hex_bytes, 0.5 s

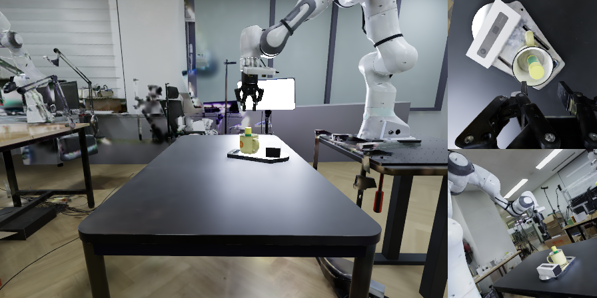R 116 63 1108, 0 100 -1, -94 0 -33, 43. Camera 289, 0 22 98, 100 1 0

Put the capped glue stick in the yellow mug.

8077F97F28008008007A3
